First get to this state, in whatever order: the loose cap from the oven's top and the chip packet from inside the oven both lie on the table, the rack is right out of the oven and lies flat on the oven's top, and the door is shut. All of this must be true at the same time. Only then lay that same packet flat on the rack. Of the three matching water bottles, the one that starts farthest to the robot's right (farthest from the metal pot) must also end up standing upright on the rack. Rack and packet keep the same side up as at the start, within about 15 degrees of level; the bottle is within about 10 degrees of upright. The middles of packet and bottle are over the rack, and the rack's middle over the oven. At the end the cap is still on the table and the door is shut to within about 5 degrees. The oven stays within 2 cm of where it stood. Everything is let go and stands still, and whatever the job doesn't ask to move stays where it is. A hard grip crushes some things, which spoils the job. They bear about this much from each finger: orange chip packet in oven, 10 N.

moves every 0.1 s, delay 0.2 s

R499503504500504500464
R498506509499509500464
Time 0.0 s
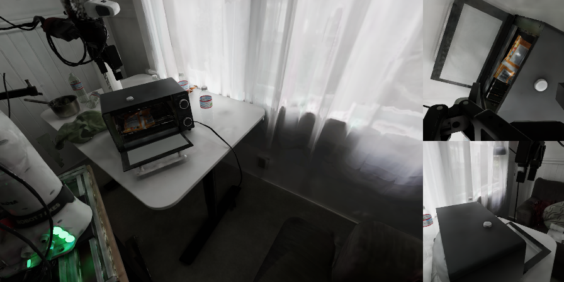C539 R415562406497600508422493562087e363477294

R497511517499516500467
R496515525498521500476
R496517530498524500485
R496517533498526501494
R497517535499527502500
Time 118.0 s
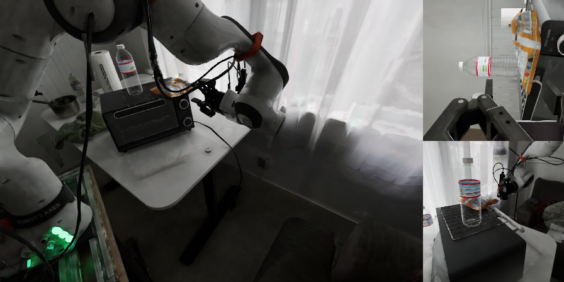C539 R476583420421492561493600505060e453509346

hold
hold
hold
hold
hold
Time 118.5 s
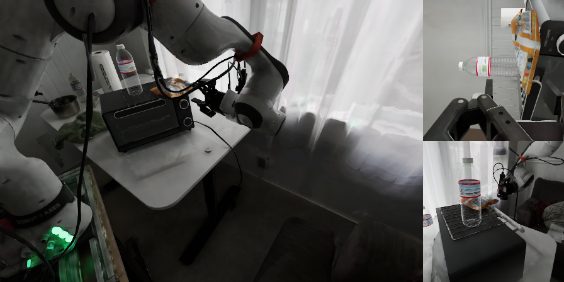C539 R476583420421492561493600505060e453509346

hold
hold
hold
hold
hold
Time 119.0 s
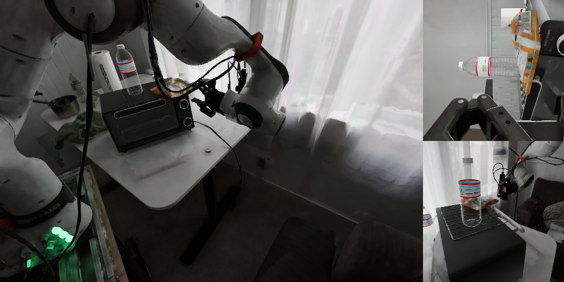C539 R476583420421492561493600505060e453509346

done
